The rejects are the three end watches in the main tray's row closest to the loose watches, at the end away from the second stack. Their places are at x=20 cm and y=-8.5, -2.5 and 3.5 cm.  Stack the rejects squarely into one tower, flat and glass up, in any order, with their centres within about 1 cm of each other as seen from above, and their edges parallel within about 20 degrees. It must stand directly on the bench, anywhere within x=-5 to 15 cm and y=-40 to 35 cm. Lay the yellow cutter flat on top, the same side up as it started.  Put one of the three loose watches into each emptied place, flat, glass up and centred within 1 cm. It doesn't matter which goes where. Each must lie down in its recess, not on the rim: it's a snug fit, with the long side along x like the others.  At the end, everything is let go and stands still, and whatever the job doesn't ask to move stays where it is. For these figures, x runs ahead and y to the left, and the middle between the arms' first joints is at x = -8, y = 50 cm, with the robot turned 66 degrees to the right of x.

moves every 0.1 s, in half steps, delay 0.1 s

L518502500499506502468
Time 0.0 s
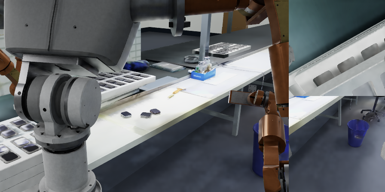C520 R599598519524537590596504472083e565585371 L379583580506596526590484540084e379587521

L541504496497514503468
L579506494495526503488
L612510493493536505500
L628510492492540506500
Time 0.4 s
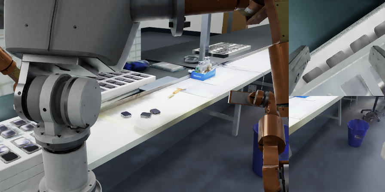C520 R599598519524537590596504472083e564585371 L394585580507597522596487526054e385586521

L633510490492542506500
L634510492492544506500
L633510490492544506500e537476516
L631508492493542508500e533472523
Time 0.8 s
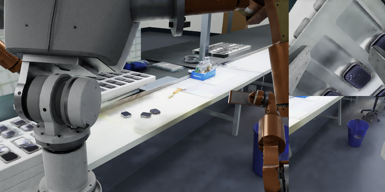C520 R599598519524537590596504472083e565585371 L426587579508599512599494490053e397580523

L630510494493542508500
L631508495492542506500
L631506495492542506500
L632504498492544506500e546442542
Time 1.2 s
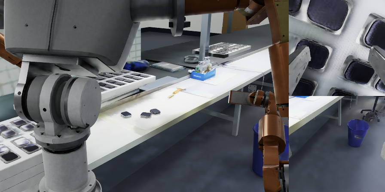C520 R599598519524537590596504472083e565585371 L455589579505600504592497460053e407570529

L632504500492542506500e545432549
L609502502495536506500
L590502504496530505500
L557512499497518503500
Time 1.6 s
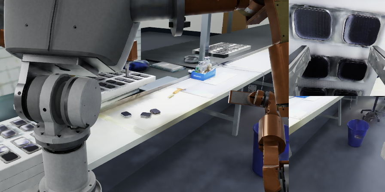C520 R599598519524537590596504472083e565585371 L475590580502600500580498441053e414561535

L524520497499506502500e495488515
L508516494e488496514
L500506497
L501502496
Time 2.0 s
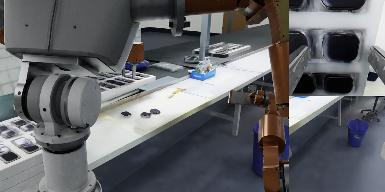C520 R599598519524537590596504472083e565585371 L478592580502600499579498438053e416557537

L502502494
L501504493
L500504494
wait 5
L503514497
L505528494
L502526494
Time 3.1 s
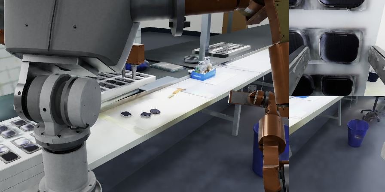C520 R599598519524537590596504472083e565585371 L479595579502600499578498438053e415558537

L500520497e482502511
L501510498e484498515
hold
hold
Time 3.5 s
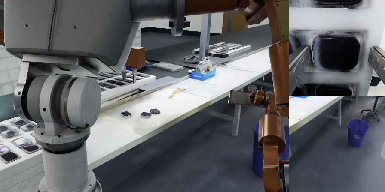C520 R599598519524537590596504472083e565585371 L479597579502600499578498438053e413559538

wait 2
L492502506500500500493
L484500515500500500492
L481502516
L480502517
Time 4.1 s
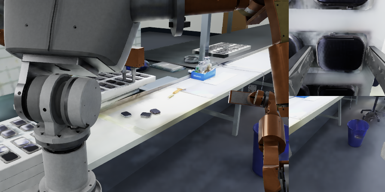C520 R599598519524537590596504472083e565585371 L478597581503600499578498438047e412559539

L487502509e478494523
L495504503e480494520
L497504503
L501506498
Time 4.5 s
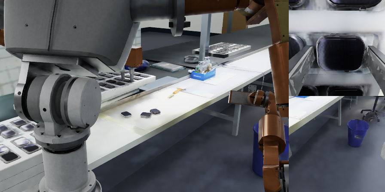C520 R599598519524537590596504472083e565585371 L477597581503600499578497437046e409558542

L503506497
L503506497
L501506496e491494511
L504504495e490492515
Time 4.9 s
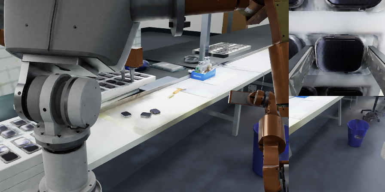C520 R599598519524537590596504472083e565585371 L477597581503600500578498437046e409558542

hold
hold
hold
hold
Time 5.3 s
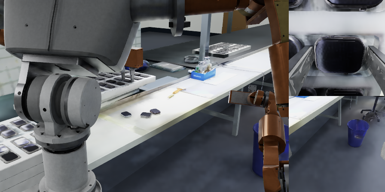C520 R599598519524537590596504472083e565585371 L477597581502600500578498437046e408557543

hold
L498502499500500500489
L498502499500500500489
L498502499500500500491
L498502499499498502491
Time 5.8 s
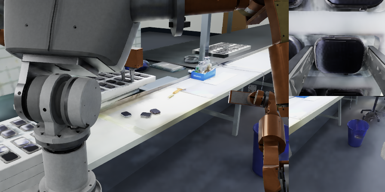C520 R599598519524537590596504472083e565585371 L477597581502600500578498437045e408557543

L500502500499500502491
L500484500
L498466499
L511460491500510500490
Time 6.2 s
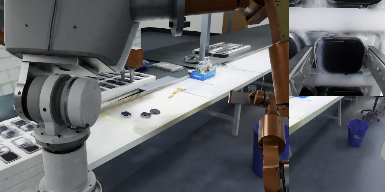C520 R599598519524537590596504472083e565585371 L477595581501600499578499438045e409555544

L527456484500522500490
L553474469500552500490
L572492457501576498490e536458505
L571502455501574498490e533460502
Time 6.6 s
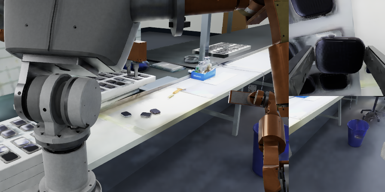C520 R599598519524537590596504472083e565585371 L487590574501600499550498414045e415550544

L562506461500568500490
L538534477500566500490
L516562490500566500490
L503580497502570501490
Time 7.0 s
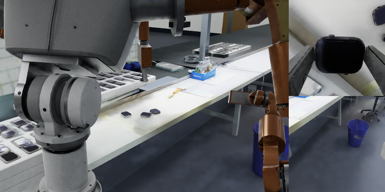C520 R599598519524537590596504472083e565585371 L497597569501600498500498400045e419546543

L501584498500574500490
L498580499499570502490e492508501
L497574500500566500490e492506501
L497552503500546500490
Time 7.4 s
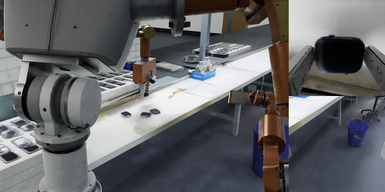C520 R599598519524537590596504472083e565585371 L497614568500600499447499415045e418548542

L499530502500526500490
L498514499500512500490
hold
hold
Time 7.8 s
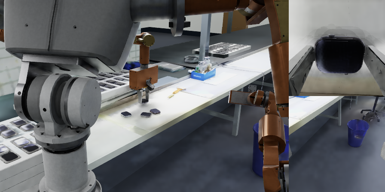C520 R599598519524537590596504472083e565585371 L496618569499600499439498421045e418549542

hold
L500508500
L500516500
L500514500
L500512500
